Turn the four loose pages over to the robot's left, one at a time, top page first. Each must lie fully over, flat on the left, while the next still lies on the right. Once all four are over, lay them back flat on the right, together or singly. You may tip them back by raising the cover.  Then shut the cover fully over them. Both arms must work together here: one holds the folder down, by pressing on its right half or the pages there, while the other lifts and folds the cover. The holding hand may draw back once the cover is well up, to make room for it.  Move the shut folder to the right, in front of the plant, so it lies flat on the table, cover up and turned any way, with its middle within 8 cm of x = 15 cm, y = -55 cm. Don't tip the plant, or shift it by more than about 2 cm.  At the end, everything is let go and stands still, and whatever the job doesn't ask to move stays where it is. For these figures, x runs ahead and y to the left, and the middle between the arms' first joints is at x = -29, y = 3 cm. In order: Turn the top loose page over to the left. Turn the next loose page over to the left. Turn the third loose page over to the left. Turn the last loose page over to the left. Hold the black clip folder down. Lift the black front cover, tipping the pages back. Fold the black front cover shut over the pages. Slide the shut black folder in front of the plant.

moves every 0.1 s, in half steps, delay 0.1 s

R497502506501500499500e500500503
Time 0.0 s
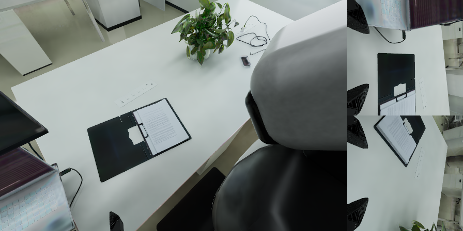C557 R589635384426557535543500590093e638617281 L444635257462557572589502545093e539598166

R491508520508498494500e503502511
R480514542518494487500e504504524
R466522559524490482500e504506538
R447524572531486477500e504508550
R429522579540482475500e506506557
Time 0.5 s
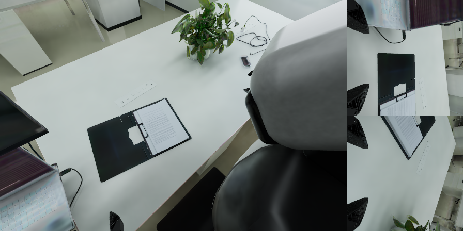C557 R583639397432560542537478590093e639618287 L444635257462557572589502545093e539598166

R406520576547474473500e506504562
R385518563551468472500e504502566
R363520544554460472500e503500571
R343522512557452475500e503496571
R335530478555444476500e503492571
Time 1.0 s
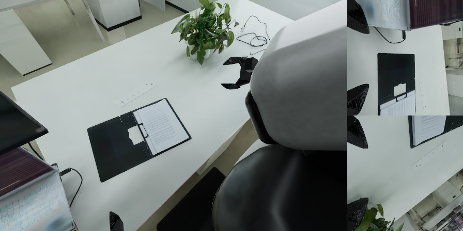C557 R554642412432552551500431572093e640617303 L444635257462557572589502545093e539598166

R335544439552438479500e504488569
R346558402548432480500e504484566
R370578367541428482500e503482562
R404592347533428485500e503480557
R442604337523430483500e503480551
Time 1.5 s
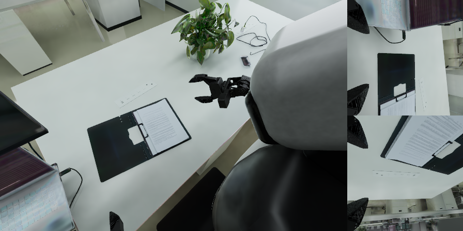C557 R518657385415547525458412523093e641614319 L444635257462557572589502545093e539598166

R479606340514436483500e503480545
R506596356509444486500e503482537
R524584380504454487500e501484530
R530564414501466490500e500488523
R521538451501480493500e500492514
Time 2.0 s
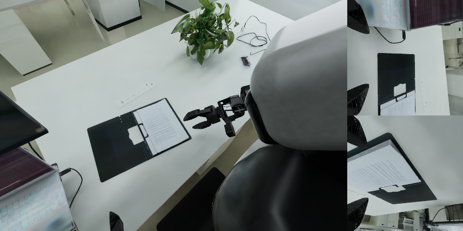C557 R519679351418556489445417492093e642610327 L444635257462557572589502545093e539598166

R509516483500492497500e500496506
R501502496
hold
hold
hold
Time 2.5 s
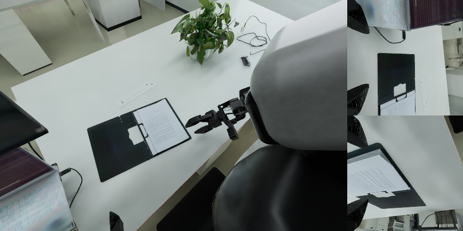C557 R520681349419557486444418490093e642609329 L444635257462557572589502545093e539598166

R508508503500500500486
R517516503500500500486
R520520503501500499488
R520522500500500497481
R518520501499500499485
R516518501500500500489
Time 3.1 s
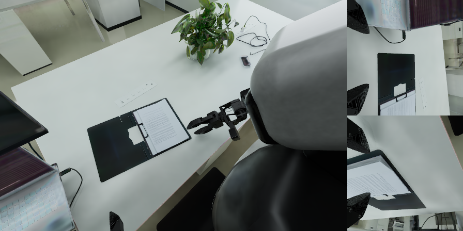C557 R523684350419557486444418490072e643608329 L444635257462557572589502545093e539598166

R516518501500500500482
R514520500499500499486
R514520500500500497489
R511516500501500499482
R508514500500500500485
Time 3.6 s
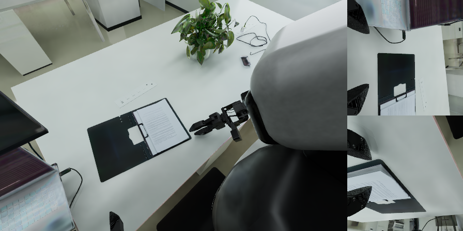C557 R526688350419557487444418490049e643608329 L444635257462557572589502545093e539598166

R510516499499500499489
R506510500
R503508500500500500486
R503510500500500500486
R501512499500500500489
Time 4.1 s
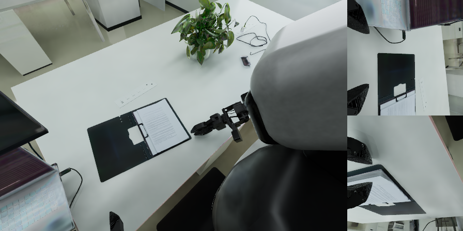C557 R528691350419557486444418490028e643608329 L444635257462557572589502545093e539598166

R500510500
R500508500
R500508500
R499508499
R499510499
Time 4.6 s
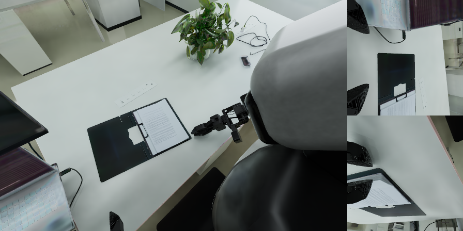C557 R528693351419557486444418490024e642609328 L444635257462557572589502545093e539598166

R499506499
R499506499
R499506499
R500508497
R500510497
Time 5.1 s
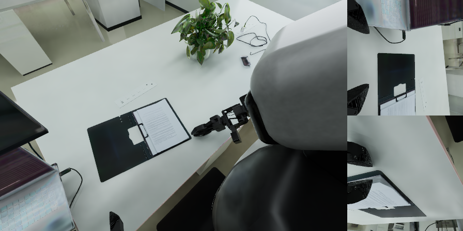C557 R528694351419557486444418490024e641610328 L444635257462557572589502545093e539598166

R500512497
R501512499
R503510497
R506510497
R506510497
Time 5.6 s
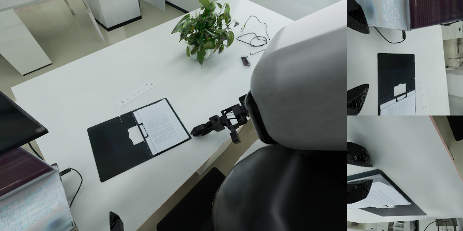C557 R527694351418556486445417490023e640610328 L444635257462557572589502545093e539598166

R506510497
R506510497
R506510497
R506510497
R506510497
R506510497
R506510497
R506510497
R506510497
R506510497
R506508497
R506506497
R506502497
R506500497
R506500497
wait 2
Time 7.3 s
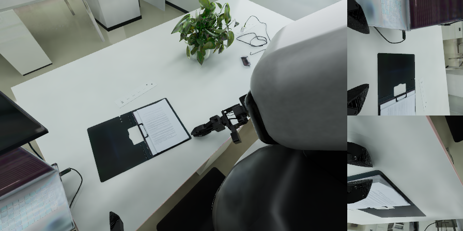C557 R528694350419557486444418490023e641610328 L444635257462557572589502545093e539598166

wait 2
R496490499
R493478496
R493480499
R493486499
R490486496
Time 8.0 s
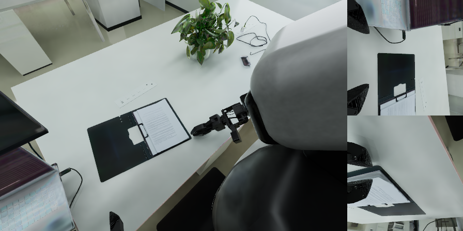C557 R527692350419557486444418490023e642609328 L444635257462557572589502545093e539598166

R484486496
R482490496
R477496497
R476500496
R480504497
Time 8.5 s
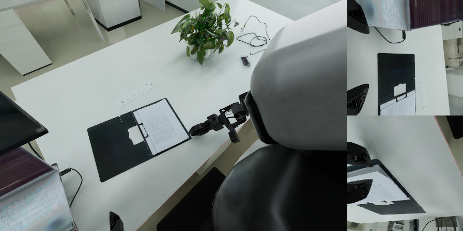C557 R523690349419557486444418490023e641610328 L444635257462557572589502545093e539598166

R484504499
R484502499
R484500499
R484500499
R484500499
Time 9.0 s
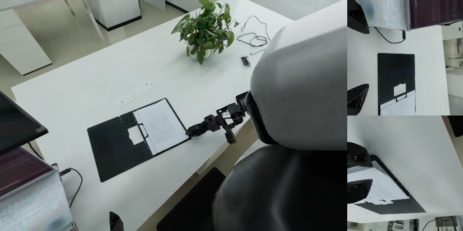C557 R520690348419557486444418490023e638612328 L444635257462557572589502545093e539598166

R490498499
R494494500
R492488500
R489486500
R487482499504498499495
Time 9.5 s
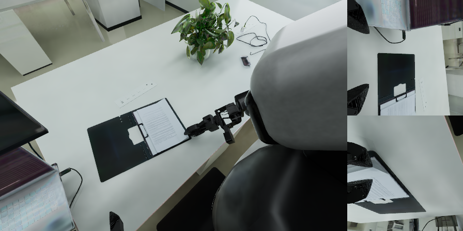C557 R518689348419557486443418490023e638613328 L444635257462557572589502545093e539598166

R486480497510496496495
R486474494514492494495
R490474493517490492495
R492472494517490494495
R489470494516492496495
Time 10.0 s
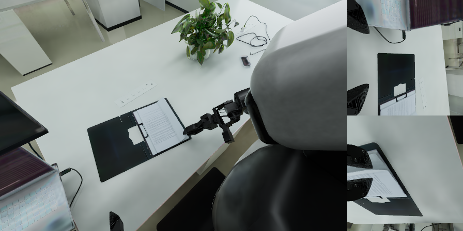C557 R516684347424564488440424478016e638612329 L444635257462557572589502545093e539598166

R493472496516492493495
R492470494516492493495
R493480499510494496495
R494490500503498500495
R499498501500500500495
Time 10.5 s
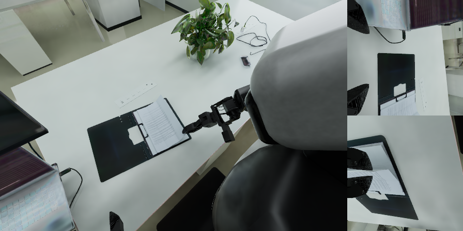C557 R515679346428568491437429468007e639611330 L444635257462557572589502545093e539598166

R499500499500500500495
R499500499500500500495
hold
hold
R507498504
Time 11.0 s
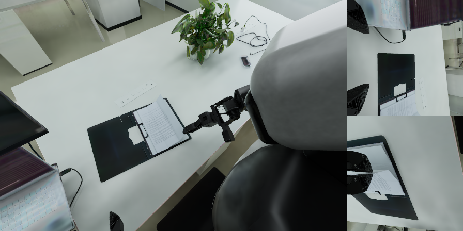C557 R515679346428569491437429468002e639610330 L444635257462557572589502545093e539598166

R518498510501498501504
R525500514
R527504516
R518504510
R517504511501500499500
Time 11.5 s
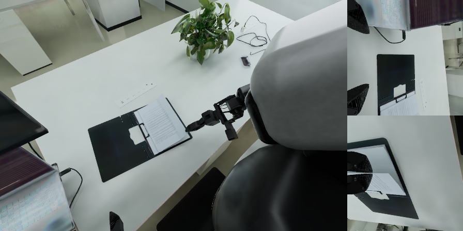C557 R519679348427568491438429467000e642608331 L444635257462557572589502545093e539598166

R517504511
R520504511503498500500
R520504511
R520506511
R517506511
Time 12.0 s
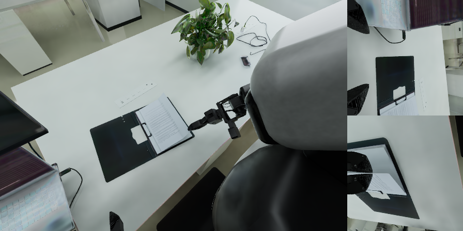C557 R522678350426567491439428465000e644605332 L444635257462557572589502545093e539598166

R516506510
R516504510503498500500
R516504510
R516506510
R511504509
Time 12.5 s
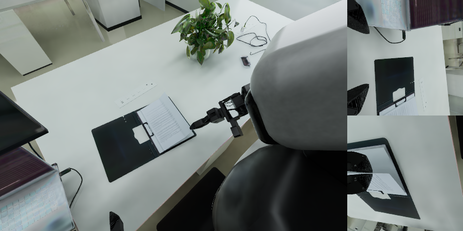C557 R524678352426567490440428464000e645604333 L444635257462557572589502545093e539598166

R511504509
R511504509
R510504507
R510504507
R510504507501500499500
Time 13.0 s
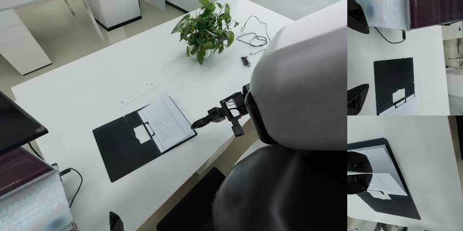C557 R526678353426567490440428464000e646603333 L444635257462557572589502545093e539598166

R511504509
R513504507
R513504507503500500500
R511504509
R510502507
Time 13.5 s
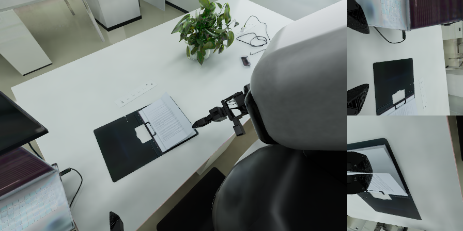C557 R527679353426566491441429463000e647602333 L444635257462557572589502545093e539598166

R507502507
R504502504
R504502504
R504502504
R504502504
R503502503
hold
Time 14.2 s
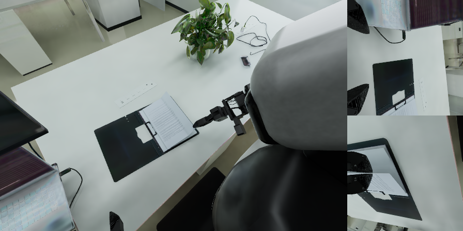C557 R528679354426567491440429463000e647601333 L444635257462557572589502545093e539598166

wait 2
R496494496501498499508
R490486490
R480476486501500499500
R477474483
R476474482500500500500
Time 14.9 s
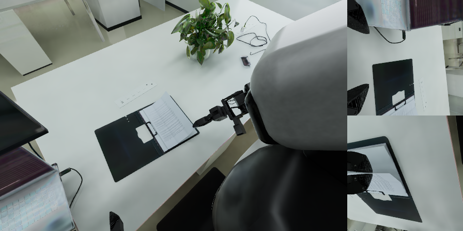C557 R527677353428569493438431462001e647601333 L444635257462557572589502545093e539598166

R477474483
R476470482500498500500
R477472483500498497500
R477472483
R477472483501500499500
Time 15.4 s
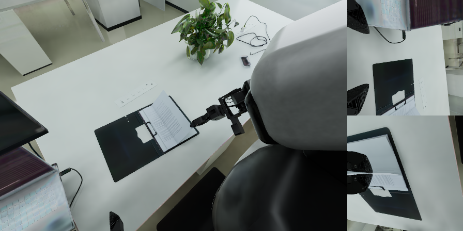C557 R523671351430571493436434461001e645602334 L444635257462557572589502545093e539598166

R479474484
R477472483500498500500
R477476483501498499500
R476476482501498499500
R475476480501498499500
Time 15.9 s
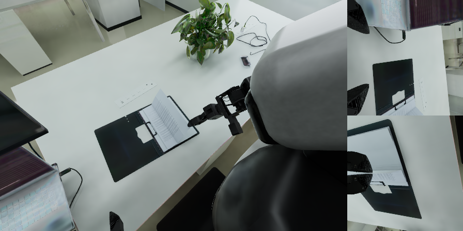C557 R519667349433574495433437459001e643604335 L444635257462557572589502545093e539598166

R476478482501498499500
R473478482501500499500
R473478482501500499500
R470476479501498499500
R472478480501498496500
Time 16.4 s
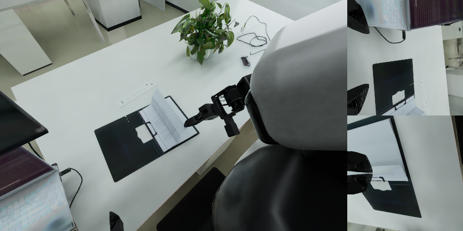C557 R515663346436577498431441458001e638608335 L444635257462557572589502545093e539598166

R472480480
R470480479501498499500
R472484480
R470482479501498499500
R475486480
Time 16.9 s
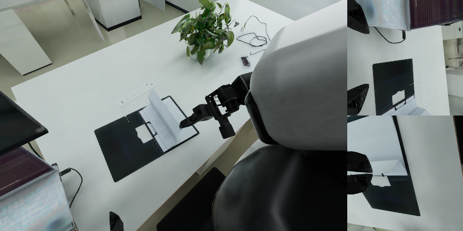C557 R509659343439579499429445456001e631612336 L444635257462557572589502545093e539598166

R473488482501500499500
R473490482503500497500
R475490480503498497500
R475492480501498496500
R473492482
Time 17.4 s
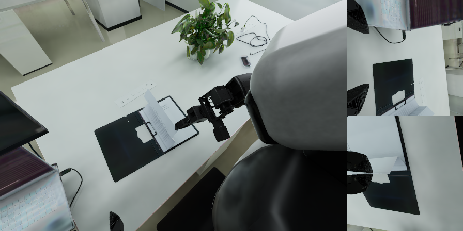C557 R505657340442581501427448455001e625615336 L444635257462557572589502545093e539598166

R472492480500500497500
R475494480503500497500
R472494480503498497500
R475496480501498496500
R475498480
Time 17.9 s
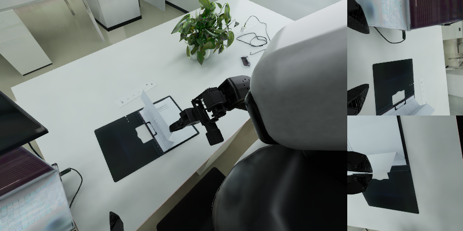C557 R498656336445583503425452454001e615619335 L444635257462557572589502545093e539598166

R472498480500500497500
R475500480501500496508
R475500480
R475500480501498499514
R475500480501498499506
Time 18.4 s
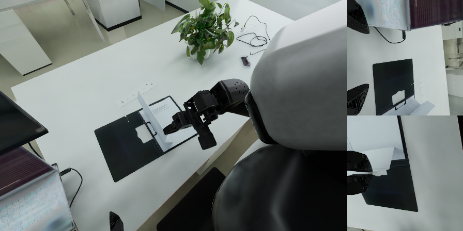C557 R492656332447585504424455454005e607622334 L444635257462557572589502545093e539598166

R475498480500498500508
R473494482
R473494482499500501512
R473494482499500501510
R482496487500498500507
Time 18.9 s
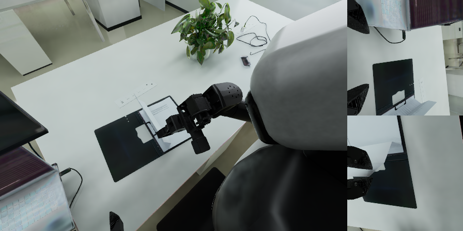C557 R487656329447585504424455454019e601623332 L444635257462557572589502545093e539598166

R484494490
R482492487
R482492484
R483492486
R484492487
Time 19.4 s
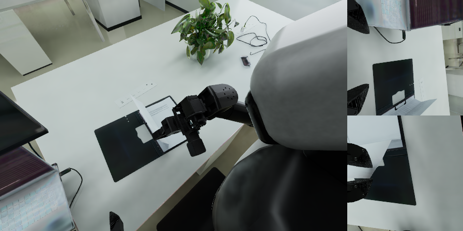C557 R484655327448585504424456453021e597623332 L444635257462557572589502545093e539598166

R483490489e487494513
R486492489e490492516
R493494493
R490490490
R486484489
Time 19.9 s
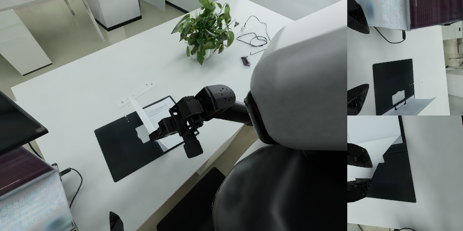C557 R481654326448585505424456453021e594623333 L444635257462557572589502545093e539598166

R483476486
R484472487
R490480490e489490517
R494488492e497490517
R499494496
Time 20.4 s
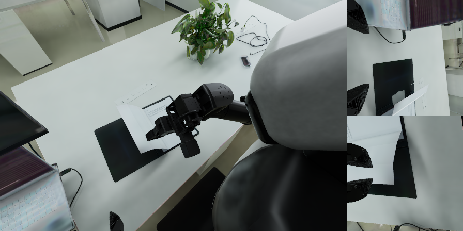C557 R479650324448585504423456453021e591622334 L444635257462557572589502545093e539598166

R497494494
R497496494
R497496494
R499496496
R497498497
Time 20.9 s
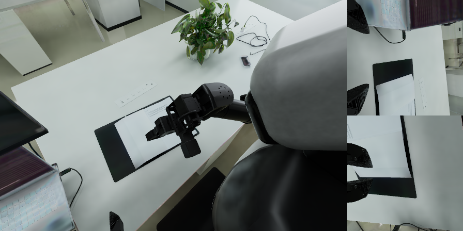C557 R479649324448585504424455453021e591621335 L444635257462557572589502545093e539598166

hold
hold
hold
hold
hold
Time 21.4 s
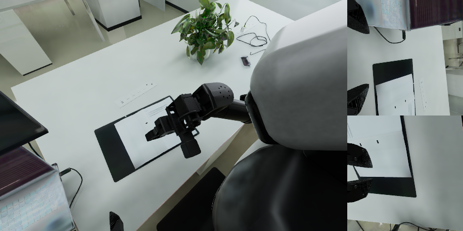C557 R479649324447585504424455453021e592621335 L444635257462557572589502545093e539598166

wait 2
R501502501e504502499
R503512506496502501500e513502499
R507528513494504503500e527504499
R518544521492504503500e541504499
R524556527489504503500e551502497
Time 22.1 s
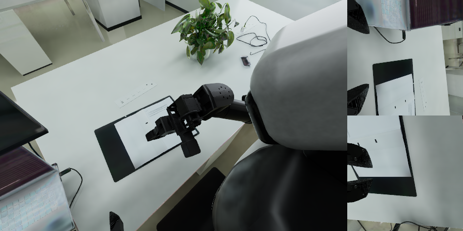C557 R479653325445583501425451456021e596622335 L444635257462557572589502545093e539598166

R532566533487506504500e558500496
R540574537486508506500e568498495
R551578540486508506500e574494495
R559580543486508506500e576490495
R571578543484508507500e581484493
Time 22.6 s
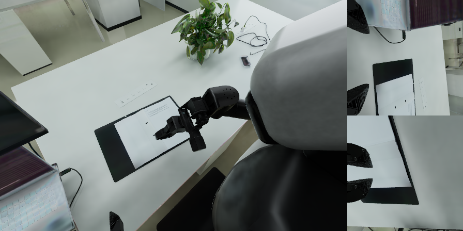C557 R488670334438578494427440466021e612620334 L444635257462557572589502545093e539598166

R581576544484508507500e582478495
R589570544486510508500e582472495
R595562544486510508500e579468495
R600554541489508508500e575462496
R600542544491508508500e569458499
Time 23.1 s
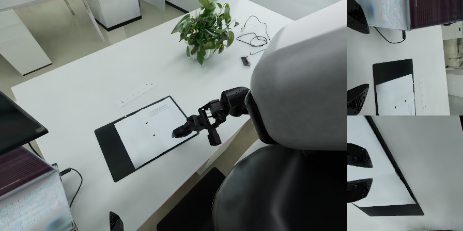C557 R507684344429570489433429480021e631614333 L444635257462557572589502545093e539598166

R600532538491506508500e564456502
R597522536491504508500e557456503
R590514534491504508500e549456504
R582506531494504508500e542458506
R573500526496504507500e535460504
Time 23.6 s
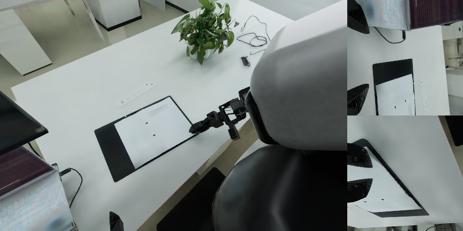C557 R528687353422561487440421487021e644604334 L444635257462557572589502545093e539598166

R562496520494502506500e530466504
R549494516496502504500e521472504
R535494516499502504500e516478504
R524496507e508486503
R513500504e504494501
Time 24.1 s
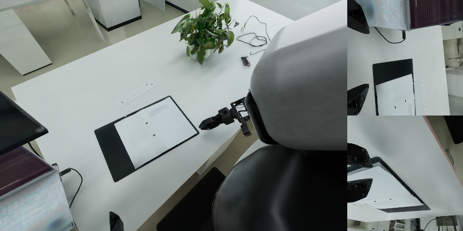C557 R539686357419557487444418490021e649597335 L444635257462557572589502545093e539598166

R504500499
R501500499
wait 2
R497510497
R492520497
R487522496
